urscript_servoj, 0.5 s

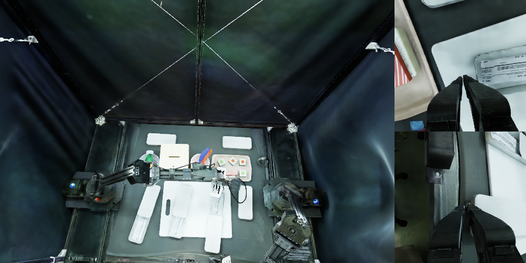R joints 57 33 3 -55 67 76, -299 -90 50, 39 63 -67, 86 0 50, 0. L joints 5 48 -39 -6 64 20, 38 -141 45, -7 -27 -96, -97 24 0, 0. Camera -212 -6 1234, 43 0 -90, 3 -100 2
servoj([0.9880, 0.5695, 0.0442, -0.9521, 1.1713, 1.3204]) # right
rq_move(255) # right
servoj([0.0957, 0.8416, -0.6720, -0.0999, 1.1120, 0.3513]) # left
rq_move(255) # left

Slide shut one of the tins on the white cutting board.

servoj([0.9860, 0.6015, 0.0617, -0.9795, 1.1482, 1.3677]) # right
servoj([0.0785, 0.8718, -0.6293, -0.1003, 1.0408, 0.3444]) # left
